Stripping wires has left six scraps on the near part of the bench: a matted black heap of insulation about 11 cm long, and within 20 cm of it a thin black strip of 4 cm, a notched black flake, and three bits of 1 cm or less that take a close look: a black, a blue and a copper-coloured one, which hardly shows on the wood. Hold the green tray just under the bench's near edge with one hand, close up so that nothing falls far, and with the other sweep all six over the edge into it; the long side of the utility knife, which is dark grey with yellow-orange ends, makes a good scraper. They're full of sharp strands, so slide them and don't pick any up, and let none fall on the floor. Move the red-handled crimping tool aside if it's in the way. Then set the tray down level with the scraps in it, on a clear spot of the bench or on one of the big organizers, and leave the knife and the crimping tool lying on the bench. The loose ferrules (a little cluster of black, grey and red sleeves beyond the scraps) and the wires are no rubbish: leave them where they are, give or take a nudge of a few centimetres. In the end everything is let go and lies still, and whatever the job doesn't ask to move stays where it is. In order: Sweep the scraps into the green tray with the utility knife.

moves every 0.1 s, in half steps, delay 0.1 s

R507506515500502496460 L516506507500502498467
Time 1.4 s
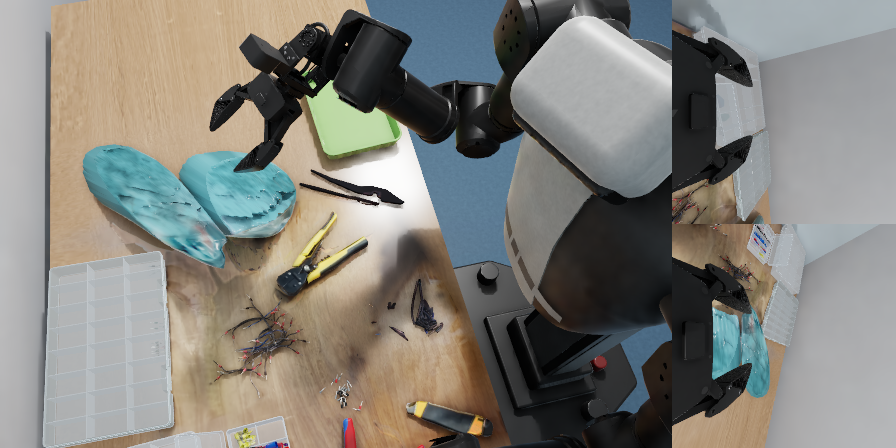C563 R446714391428557460450498587093e561710407 L452719253404529494494499600093e598712271

R516512529500502494460 L531512512500504498467
R533526565503504486460 L566528525500510494472e573490467
R548538592503506480461e523486570 L594540533501514492487e601482455
R554542610504510476477 L612550538499518490500
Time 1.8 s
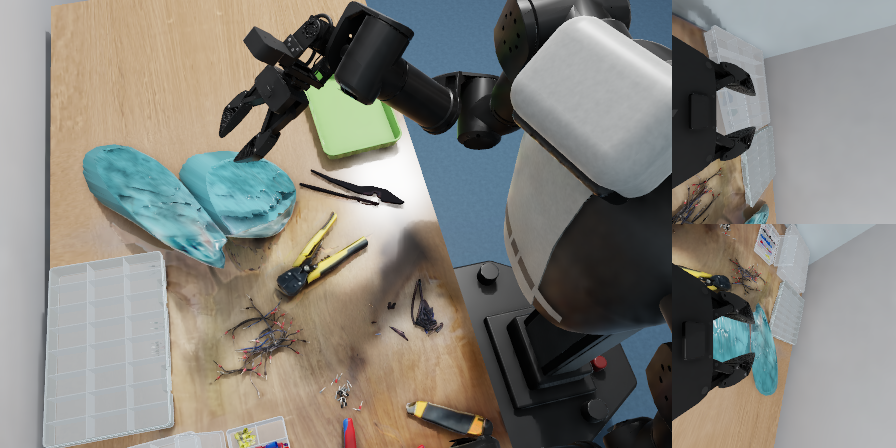C563 R452718402433564462452501588048e564709414 L463723258405532501500499600060e608710268

R560546615502510474487 L615552542501520490500
R558546614502508476500 L617550541499518490500
R560548615502508476500 L618550539499516490500
R560546615502508474500 L617550543499516490500e606440482
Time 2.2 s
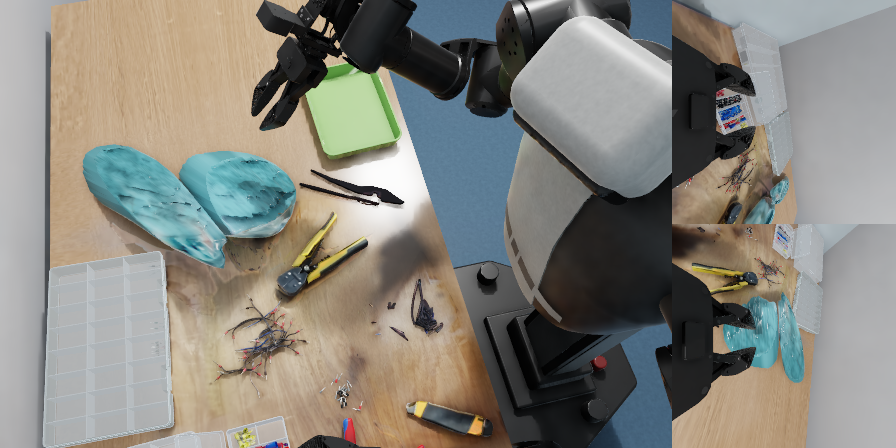C563 R464727424443575466457509590035e569704428 L486733268408537514514498599060e630703264

R560546615502508474500 L617552541499516490500e597434483
R560544615502506476500 L619552545499514490500
R562546613502506476500 L619554545497512490500
R560546613502506474500 L619552547497512490500
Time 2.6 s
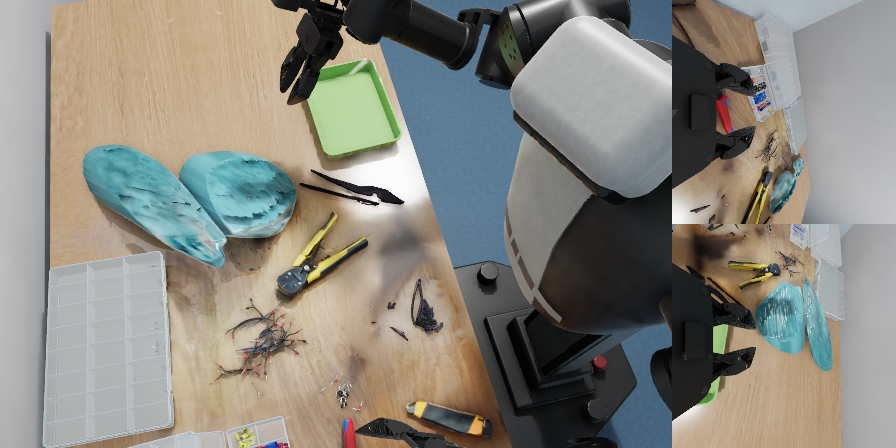C563 R474735443454583468462514591035e573699437 L506741275412542521523498597060e646692263

R560546611500506474500 L619554551497512490500
R562544613498506476500 L621556549497510490500
R562544613498506476500e506444557 L621556551497510488500
R562544611498506474500e498438558 L607550544497510490500
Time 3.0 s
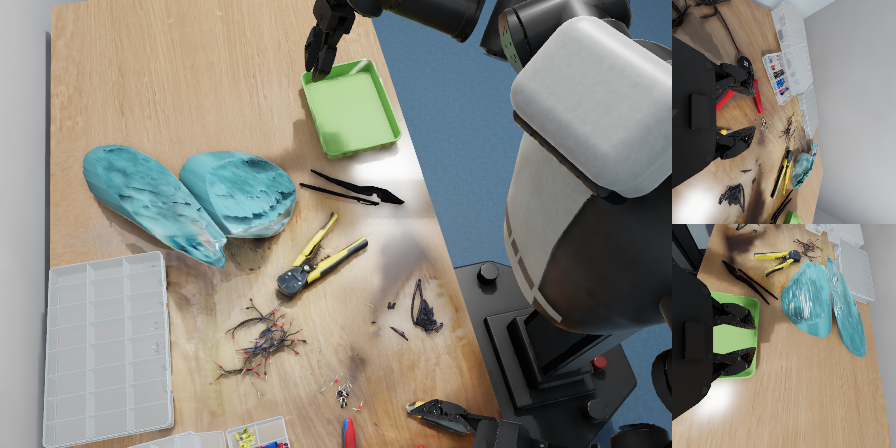C563 R487746467470590468468522592035e574690448 L531751285416548527531500595060e660677265

R564544615500504474500 L593544539499508492500
R557540598500504478500 L566532525499506492500
R550536582497504480500 L543522517500504494500
R532524552497502486500e476462524 L518508507
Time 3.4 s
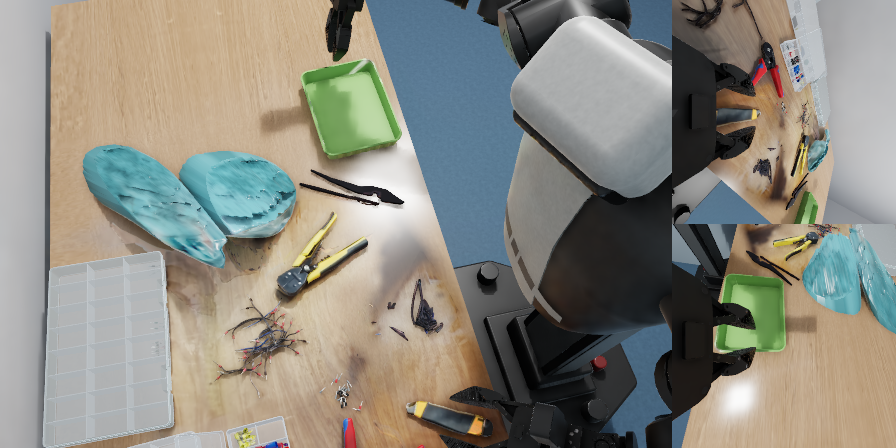C563 R499753488484594469473527593035e571681456 L545757291420551530535500594060e664670266

R520514534499502492500e485468519 L510506503
R513508517
R508504505
hold
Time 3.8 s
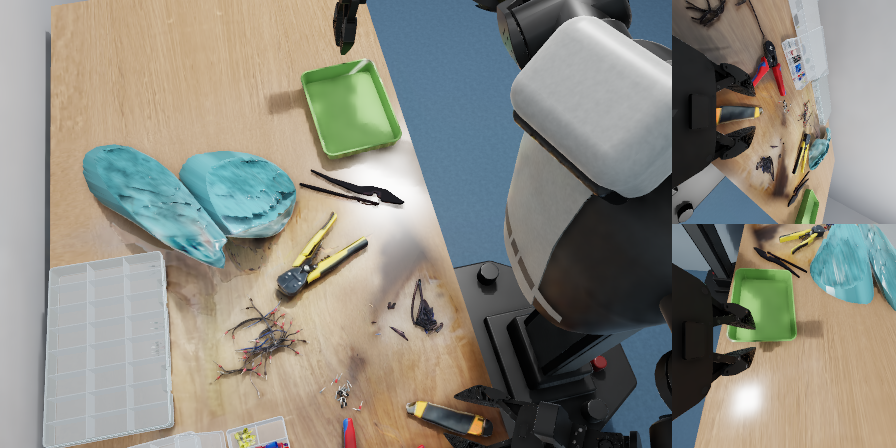C563 R501755492487594468475528593035e568677459 L546758291420552530535500594060e664670266

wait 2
R496514502 L500512502
R490528501 L498522504
R487550491 L495542508
R483564483 L493554508
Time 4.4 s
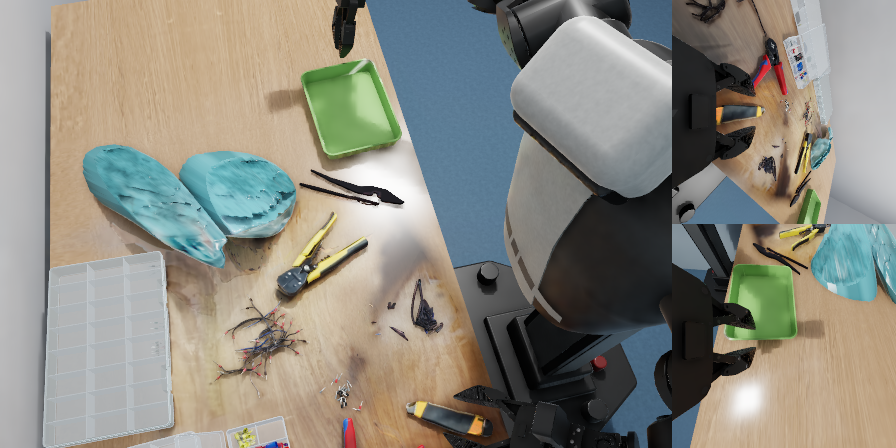C563 R499760492487594469475527593035e566678457 L545762292420552531536500593060e663672266

R489558479 L496548506
R493542483 L496534502
R495526490 L498524502
R497522490 L498520500
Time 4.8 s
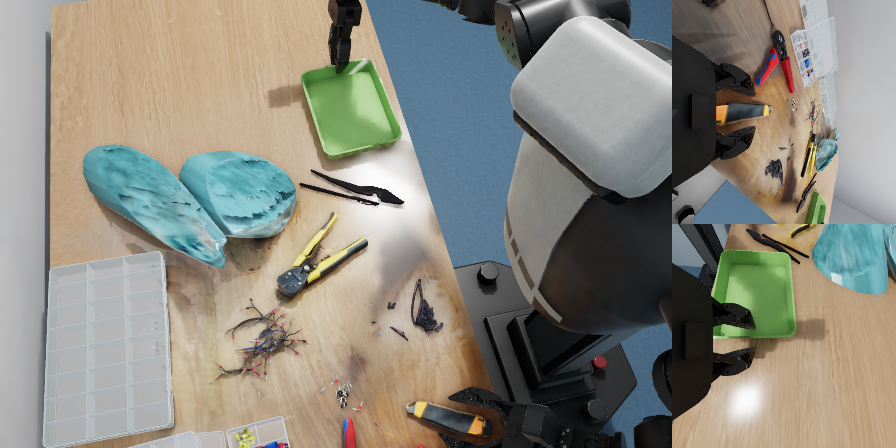C563 R498769490487594468475528593035e563681455 L545769293420552531536500593060e660677267

R496512494 L498510500
R498504498
hold
hold
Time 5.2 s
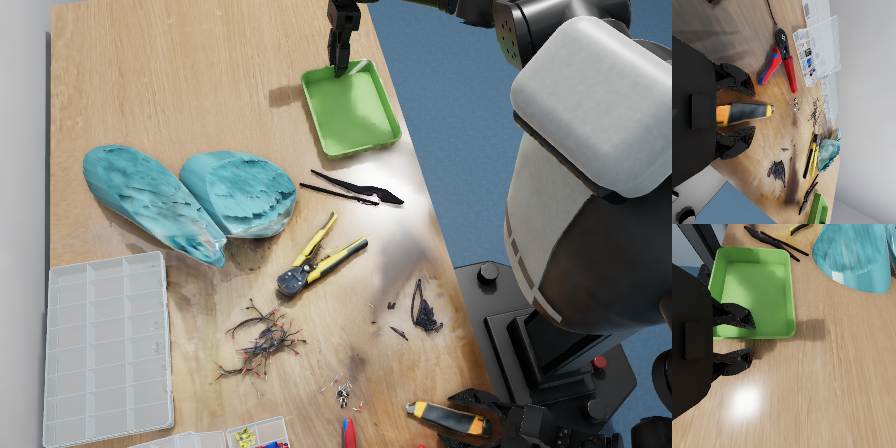C563 R498771489487594468475528593035e562681454 L545771292420552531536500593060e660678267

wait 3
R500500500500498500466 L500500500500500500460
R500500500500498500466 L500500500500500500460
R500500500500500500474 L500500500500500500460
R500500498500500500493 L500500500500500500467
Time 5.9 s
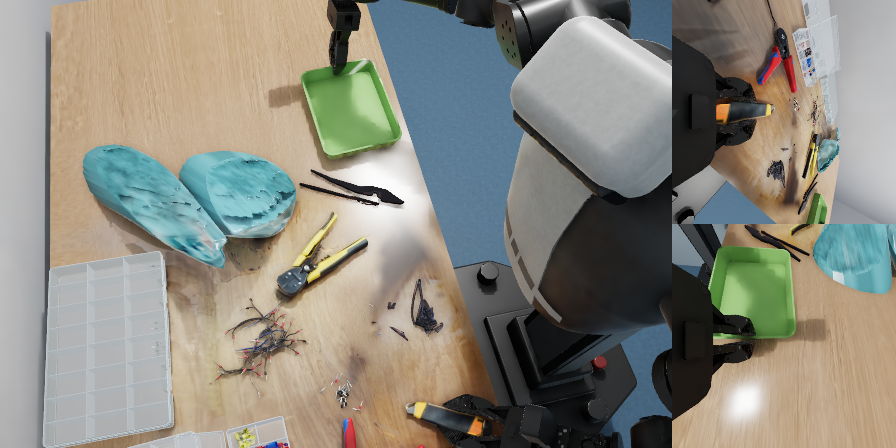C563 R498771489488594468475528593002e562681454 L545771293420552531536500593032e659679268

L500500500500500500469
L500500500500500500469
L500500500500500500469
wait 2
R502480500 L500482502498500500490
R504460498 L498462504
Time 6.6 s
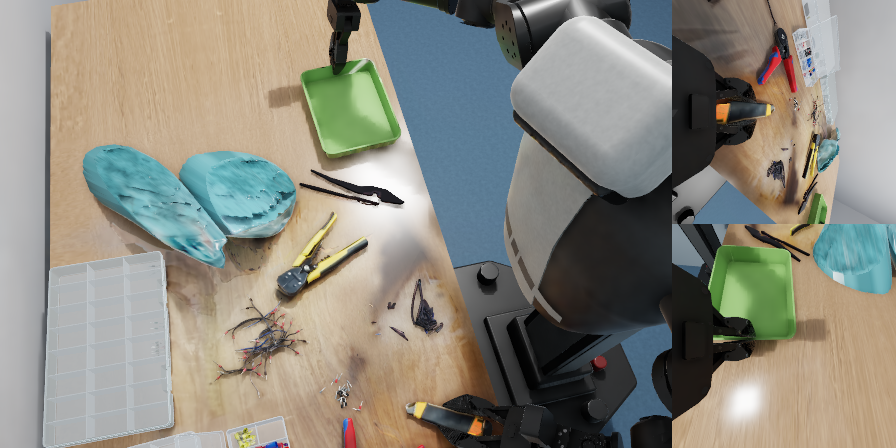C563 R498770488488594468475528593002e564681455 L545771293420552530535500594032e660678268

R531452486 L478448526494508506490
R558456474 L463450545489516507490
R599480457 L447462570491522507490
R620494445 L438474580491524507490
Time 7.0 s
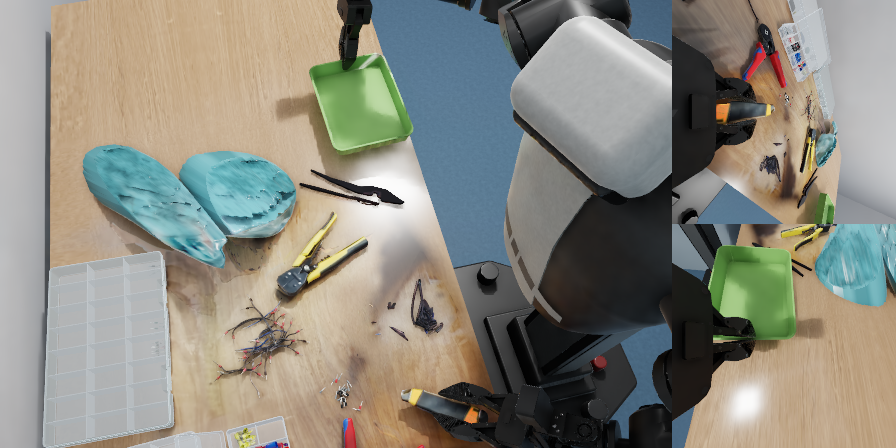C563 R508762483487594468474528593002e579682453 L540763300422553534544507590032e658679266

R633500439 L434482581494530506490
R631498441 L432484581496534504490
R629496441 L428486575498538504490
R629498439e623474439 L428488577502544500490
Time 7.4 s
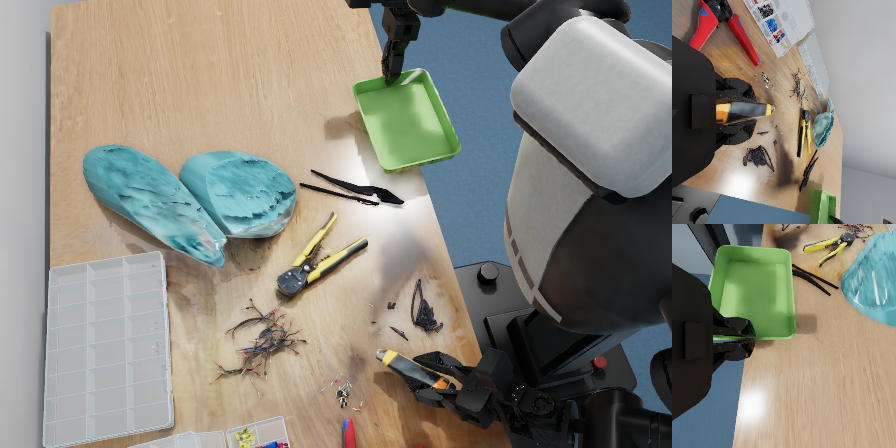C563 R534762470487594468475528592002e605682444 L527762317431553550563510577032e646691263

R627498441e617462434 L429496567504548496490
R631498441 L427496561506550496490
R625506435 L430500555504550496490
R619514428 L432504551504548494490
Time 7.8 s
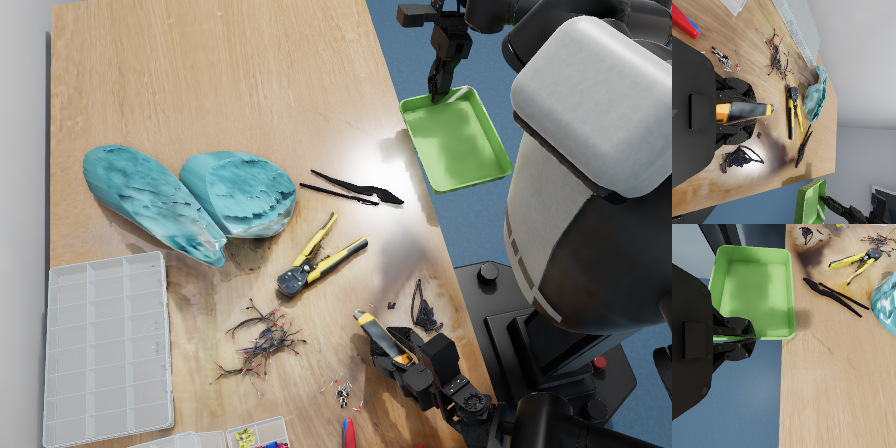C563 R559763457487594468474528593002e626677429 L515762330456553572587504550032e624703258

R588546414498498498499 L445518542504538496490
R561574402e539464455 L454532533504530498490
R528592392496496500499e519474485 L479538519502518496490
R524598395496494498499 L488532505502508498490
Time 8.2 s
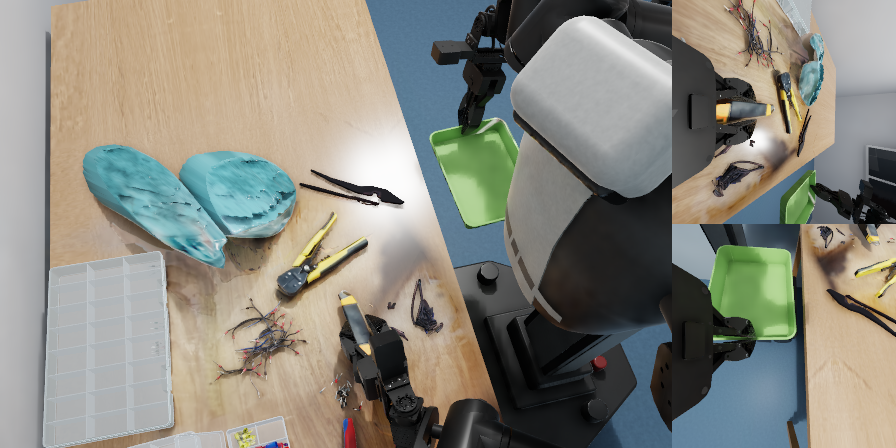C563 R572776441487594469474527593002e636672417 L506768336474552581595501530032e604708257

R508592388 L500524504
R500582384e495514492 L502520502
R492550383496502500499e498504498 L502506504
R488522385496504498499 L502504502
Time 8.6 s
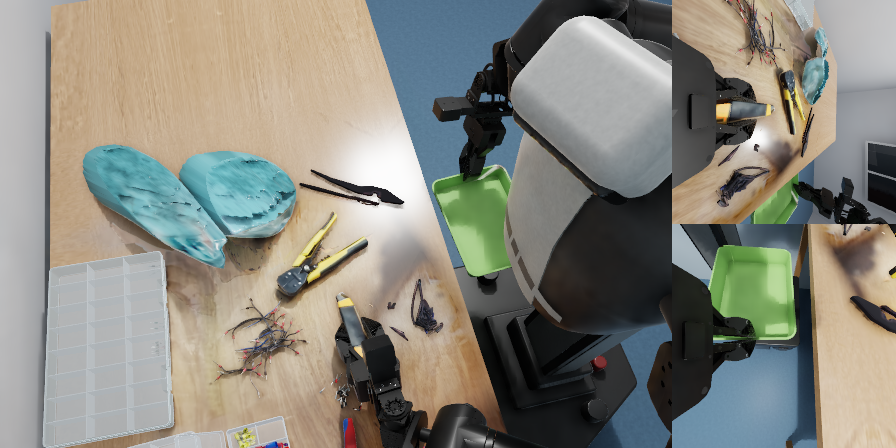C563 R573791423488594469473527592002e636673414 L506771336476551582596500528032e600709258

R480500386496504500499 L502504500
R476492388498506502499e502498496 L502504500
R479490396498506502499e500498500 L502504502
R485490407496504500499 L502504502
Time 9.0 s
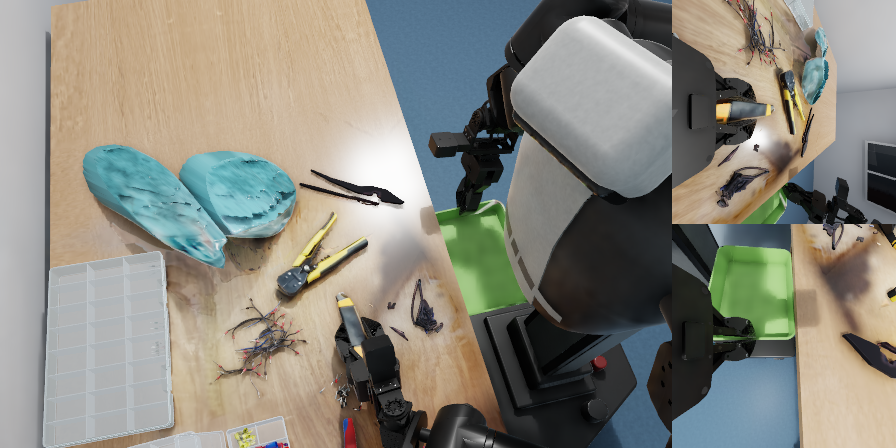C563 R569792402486594470478527594002e637673412 L506771336476551582596500528032e600709258

R487492431 L502504500
R486494449498502502499 L504504500
R494498475e495500514 L504504500
R499498486e497500516 L502504500
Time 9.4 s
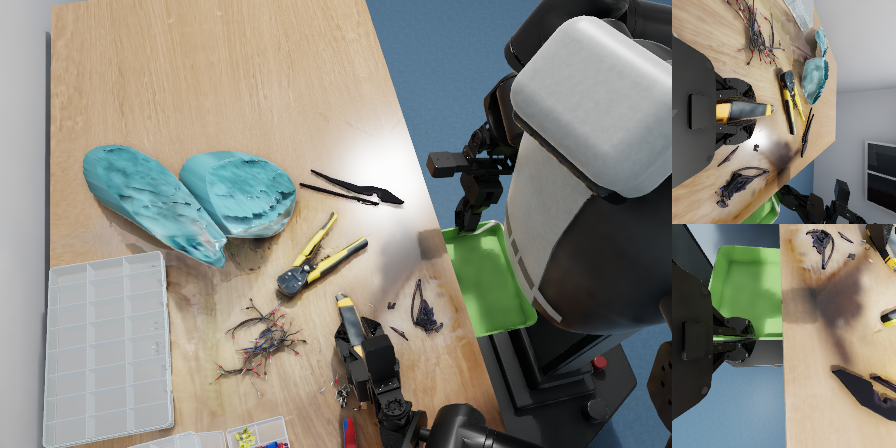C563 R566790390485594469480528594002e637674411 L506771336476551582596500528032e600709258

L502504500
R500500496 L502504500
R500500496 L504504500
R500500496 L504504500
R500500496 L502504500
L502504500
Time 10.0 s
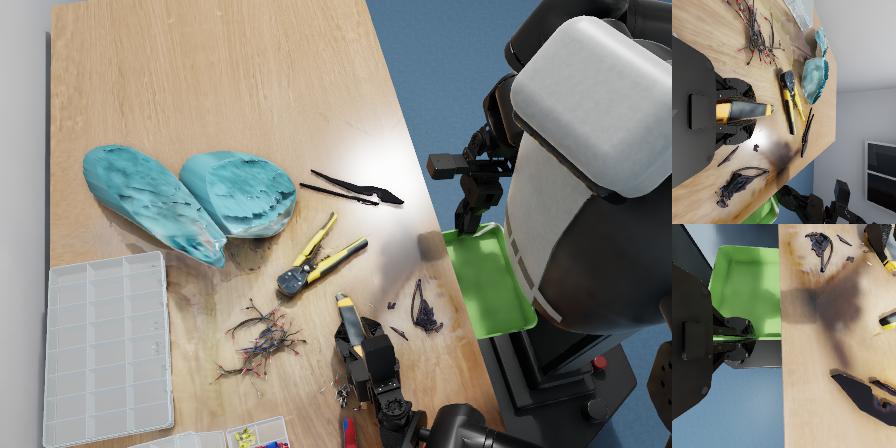C563 R567790390485594469480528594002e636674413 L506771337476551582596500528032e600709258

L502504500
L504504500
L504504500
L516504505
L527504512
L541504517
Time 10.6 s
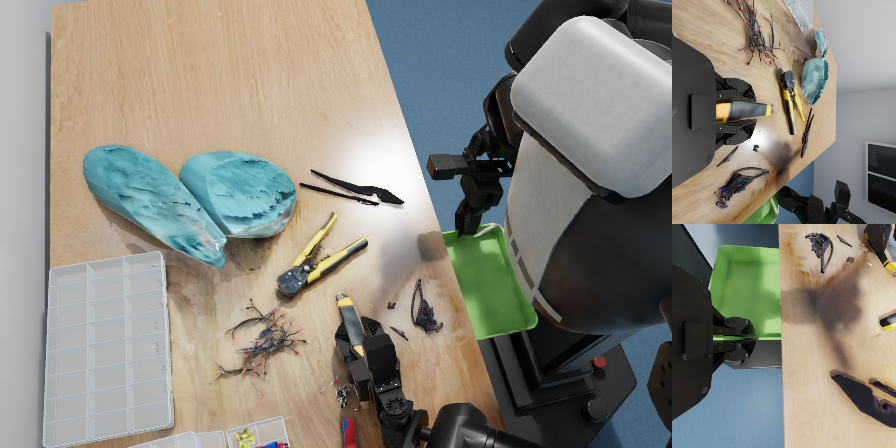C563 R567790390485594469480528594002e636674413 L507771337475551582596501529032e601709258

L549504518
L551504518
L549504518
L549504520
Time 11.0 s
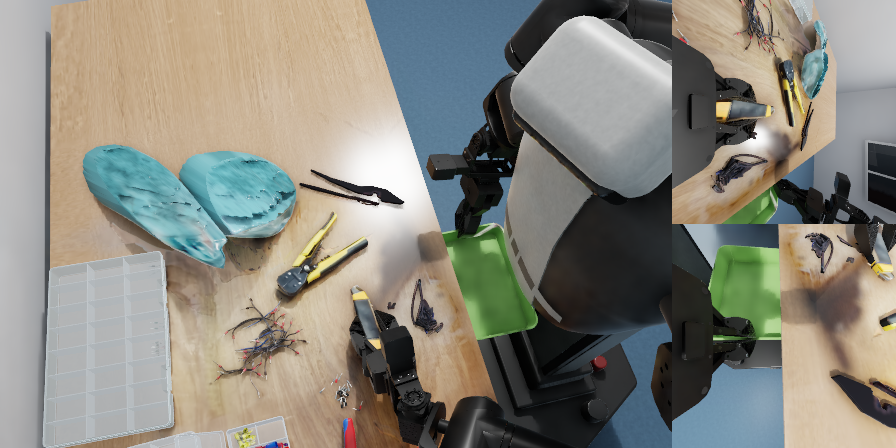C563 R567790390485594469480528594002e636674413 L515771341475551582596501529031e608708258

L549504518
L551504520
L551504518
L551504520
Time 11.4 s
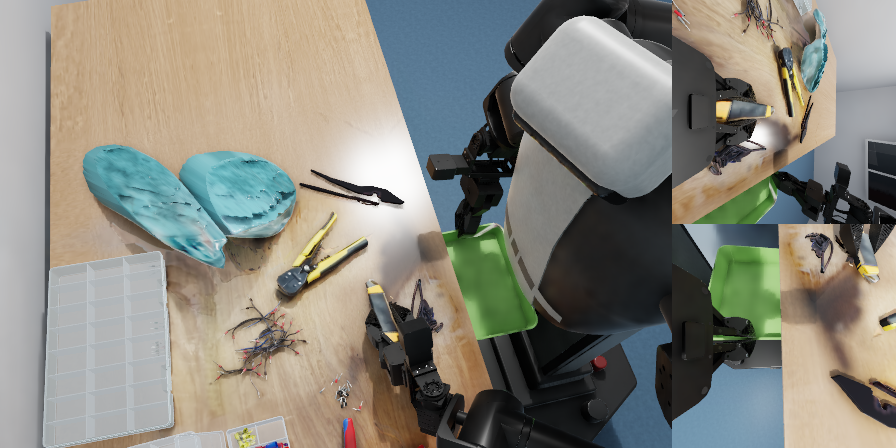C563 R567790390485594469480528594002e636674413 L521771344474551582596501529031e613707258

L551504518
L551504520
L551504520
L553504520
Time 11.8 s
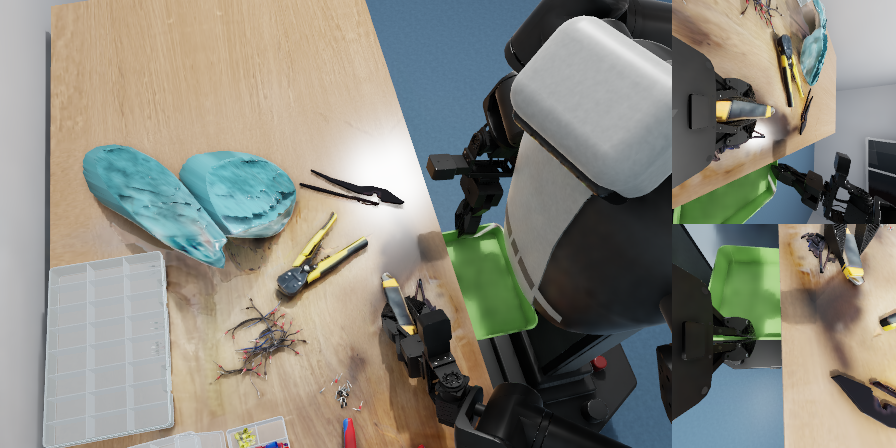C563 R567790390485594469480528594002e636674413 L529771347474551582596501529031e618706258

L553504518
L553504518
L553504520
L553502520
